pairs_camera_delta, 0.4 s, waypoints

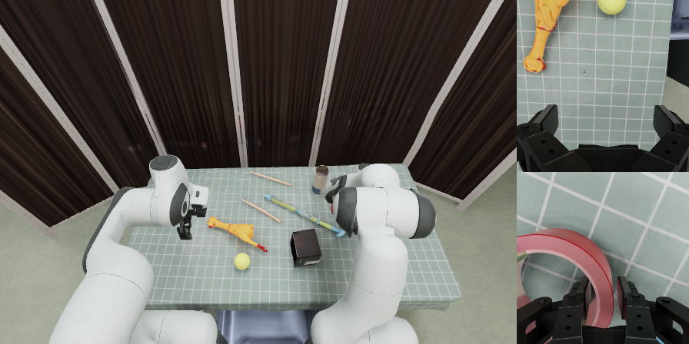R 419 196 1267, 3 64 77, 34 72 -61, 25. L -232 185 936, 2 64 77, -1 77 -64, 85. Camera 1147, -3 -63 -77

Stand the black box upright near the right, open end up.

R: position x=-4 y=-83 z=-101 rotation rx=+0.1 ry=+0.3 rz=+0.2 grip=+36
